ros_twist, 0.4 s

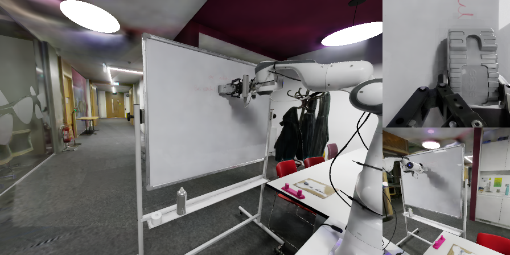R 720 71 785, 93 36 -5, 5 0 100, 56. Camera -43 806 639, 86 -49 -14, -49 -87 4

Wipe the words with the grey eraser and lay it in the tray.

twist: {linear: {x: 0.000, y: -0.014, z: 0.002}, angular: {x: 0.00, y: 0.00, z: 0.00}}
gripper: {position: 0.016}
